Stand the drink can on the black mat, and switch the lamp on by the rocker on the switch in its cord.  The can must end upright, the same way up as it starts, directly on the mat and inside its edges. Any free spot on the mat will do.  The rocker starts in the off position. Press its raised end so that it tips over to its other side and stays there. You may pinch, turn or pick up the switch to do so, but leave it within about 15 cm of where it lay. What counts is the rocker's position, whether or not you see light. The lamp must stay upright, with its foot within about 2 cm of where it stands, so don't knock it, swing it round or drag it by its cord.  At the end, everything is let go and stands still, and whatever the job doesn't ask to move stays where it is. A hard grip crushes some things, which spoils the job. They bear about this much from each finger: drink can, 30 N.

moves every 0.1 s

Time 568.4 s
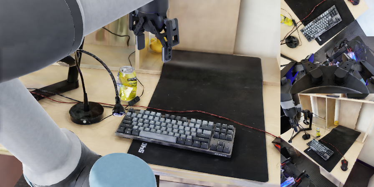C529 R508586454504600503565500424085

R499504510500498500500
R497508521500496500500
R495515539499493500500
R494519549499491501500
R493523560499489501500
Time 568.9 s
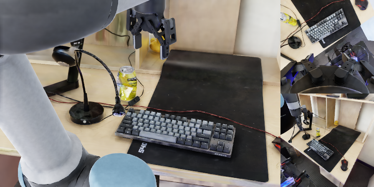C529 R507592468503600503572500430085

R492524563499488501500
R491526565499487501500
R490526564499486501500
R490527564499484501500
R489528564498483501500
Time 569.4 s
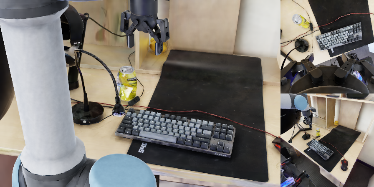C529 R503603497502600502585500447085

R488529562498485501500
R486531561499488500500
R485532561499491500500
R485533561499492500500
R484535560499492501500
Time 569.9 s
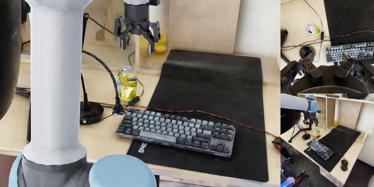C529 R497616525501600501593499462085

R482536558499492501500
R482534553499493501500
R483532548499494500500
R487524534499495500500
R490519524499496500500
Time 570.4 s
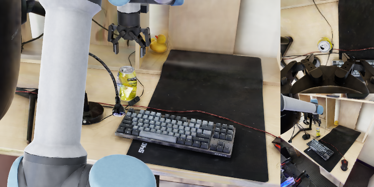C529 R490629547500600500596500471085

R495511511
R497506504
R498503499
R498502499
R499502499
R499502499
R499502499
R499502499
R500502499
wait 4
R498512502
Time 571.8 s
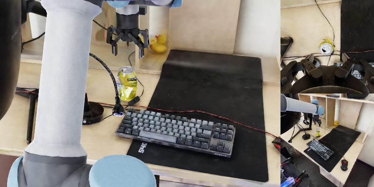C529 R489631549500600500596500473085

R496523504500501500500
R496532505
R497532504500502500500
R498530502
R498528501
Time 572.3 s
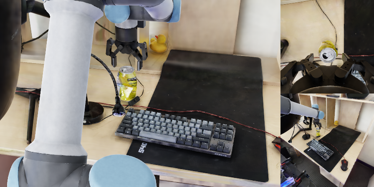C529 R488644550500600500596500471085

R499525500
R500523500
R500515500
R500508500
R500502500500500500483
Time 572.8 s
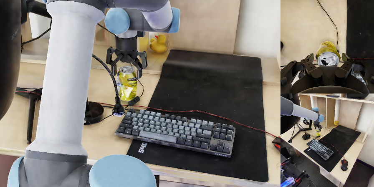C529 R488651550500600500596500471084

R500502500500500500483
R500501500500500500484
hold
R500499499
R500498500
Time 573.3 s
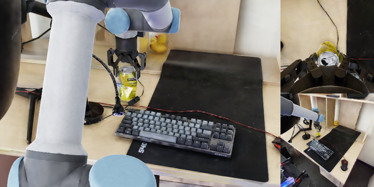C529 R488651550500600500596500471068

R500491499
R500484500
R500476501
R500472502
R500475502
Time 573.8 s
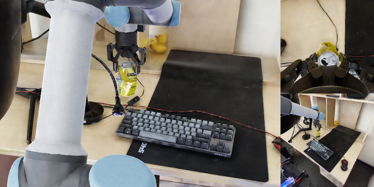C529 R488645550500600498596500471068

R500479502
R500486502
R500490502
R500493502
R500493502
R500493502
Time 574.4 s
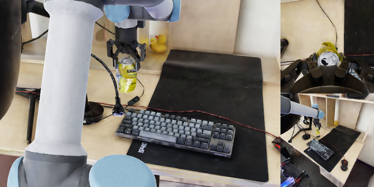C529 R488642550500600499596500471068

R500493502
R500495501
R500497501
hold
hold
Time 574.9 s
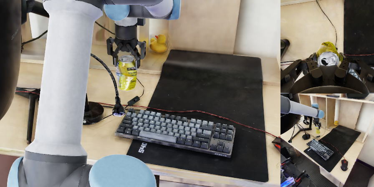C529 R488641550500600499596500471068

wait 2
R512500499
R524500499
R544499498
R556499498
R566499497
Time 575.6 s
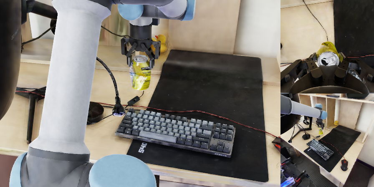C529 R503640550500600500596500471068

R567499497
R562500498
R557502498
R542512498
R531522498
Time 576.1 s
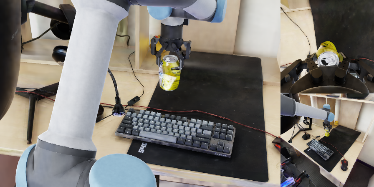C529 R526640549500600500596500471068

R515527499
R508526499
R502521499
R502518498
R502512498
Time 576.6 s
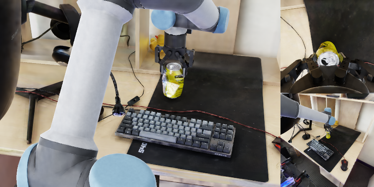C529 R530648550500600500596500471068

R501509497
R501507498
R501506498
R502505499
R502505499
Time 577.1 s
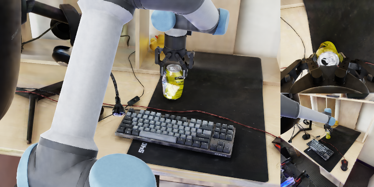C529 R530649549500600500596500471068

R501504499
R501502499
hold
hold
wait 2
R500501500500500500516
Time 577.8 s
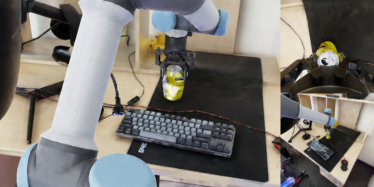C529 R530650549500600500596500471069

R500502500500500500516
R500501500500500500516
hold
R500487500
R500475500
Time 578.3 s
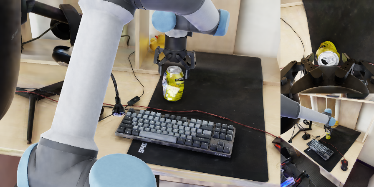C529 R530650549500600499596500471085

R499458500
R498450500
R481456494501502500500
R465468487501504500500
R447487480501506500460
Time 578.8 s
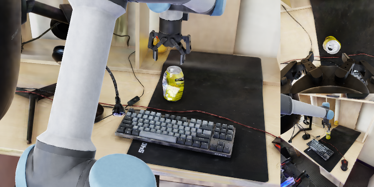C529 R523634545500600499595500468084

R443496478501507500460
R444516479501508500460
R451529481501508500460
R463540486501507499460
R471540489501506500460
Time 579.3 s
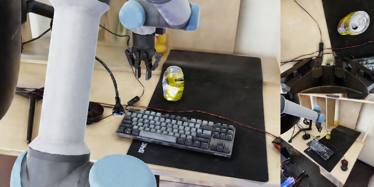C529 R502645537500600499590500457021

R479538493501504500472
R482536494501502500487
R485530496
R488526496
R493515498
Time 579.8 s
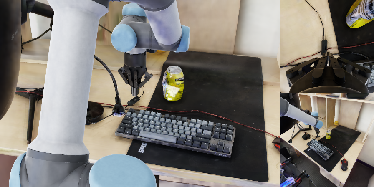C529 R496659534500600500589500455001

R496507499
R498500500
R498500500
R498500500
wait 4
R499500501500501500499
R499501501
R499502502500502500499
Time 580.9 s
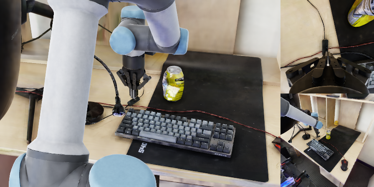C529 R495660534500600500589500454001

R500502502
R500502502
R500502502500501500499
R500501503
R500501503
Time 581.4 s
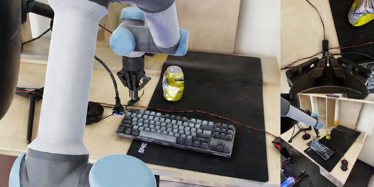C529 R494661534500600500588500452001

R500501503500501500499
R500502503
R500502503
R500502503500501500499
R500502503
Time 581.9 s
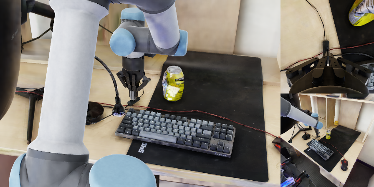C529 R494662535500600500587500451001

R500501503
R500501502
R500501502
R500502502
R500502502
R500502502
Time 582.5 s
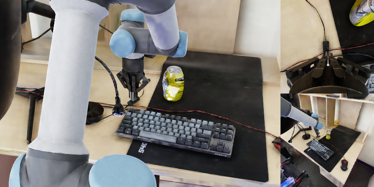C529 R494663535500600500587500451001

R500502502
R500503502
R500502501
R500502501
R500500500
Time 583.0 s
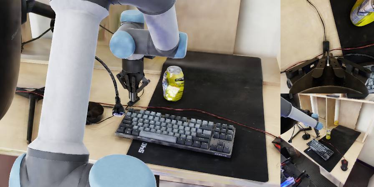C529 R494664536500600500587500451001

hold
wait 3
R499500501
R498501501500501500499
R497501502
R497502502
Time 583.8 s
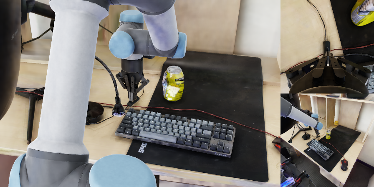C529 R493664536500600500587500450001

R497502502
R498503502
R498503502
R498503502
R498503501
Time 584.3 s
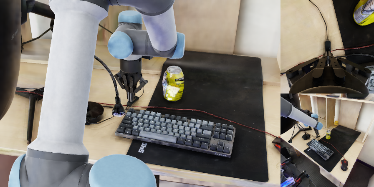C529 R492665537500600500587500450001

R499504501
R500504501
R500505501
R501505500
R501506500
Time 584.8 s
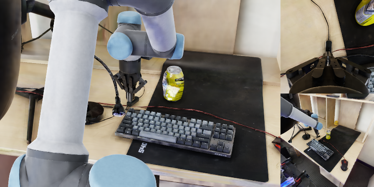C529 R491666537500600501587500450001

R501506499
R501507498
R500500500500500500499
hold
hold
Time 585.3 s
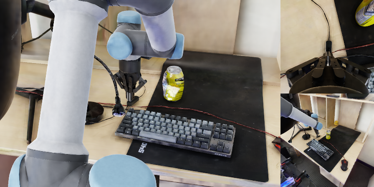C529 R491665538500600501587500450001

R501502499
hold
R500492499
R500483499
R498473495500500500540
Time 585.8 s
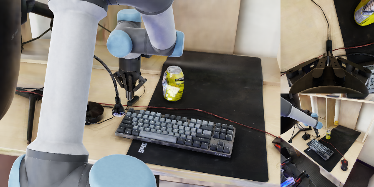C529 R491663537500600500587500450001

R495469493501500500540
R494471491501500500540
R493477491501500500540
R496486494501500500540
R497492498501500500540
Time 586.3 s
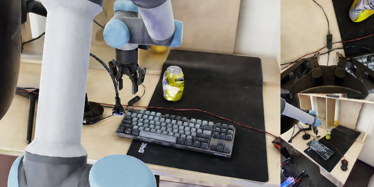C529 R489654533500600500587500450055

R499495501501500500536
R500495501501500500524
R500495501501500500512
R500496502
R500497501
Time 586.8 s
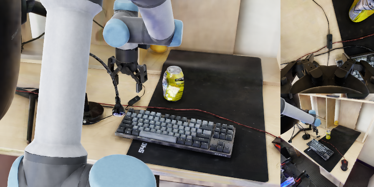C529 R489654533500600501587501450085

R500498501
hold
hold
hold
hold
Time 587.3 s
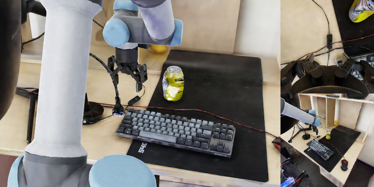C529 R489653533500600501587501450085

hold
hold
hold
hold
hold
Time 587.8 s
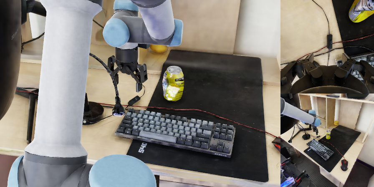C529 R489653533500600501587501450085

hold
hold
hold
hold
hold
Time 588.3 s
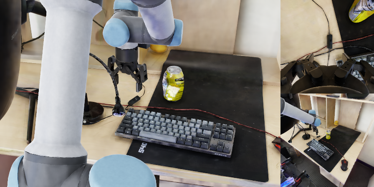C529 R489653533500600501587501450085

done
